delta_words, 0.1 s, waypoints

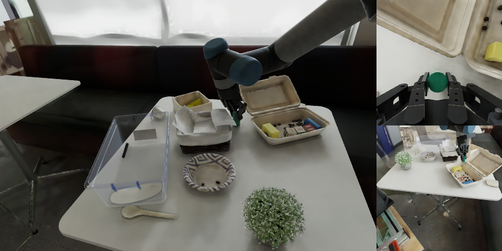R 145 465 755, 28 94 17, 53 0 -85, 26. Camera 517, -5 55 83, 100 8 0

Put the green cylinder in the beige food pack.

R up 13 near 1 cw 1 close 26
